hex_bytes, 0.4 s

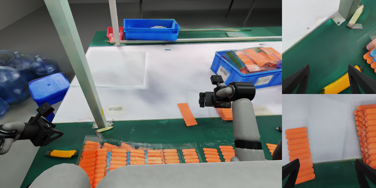R 329 520 456, 4 83 55, 100 0 -7, 84. L -360 516 303, 36 80 48, 79 1 -61, 57. Base. Camera 636, -1 71 71, 100 1 0

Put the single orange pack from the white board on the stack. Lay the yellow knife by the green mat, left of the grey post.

6FD6798B18F28796B311367E88D817557799B9A5B0800800800
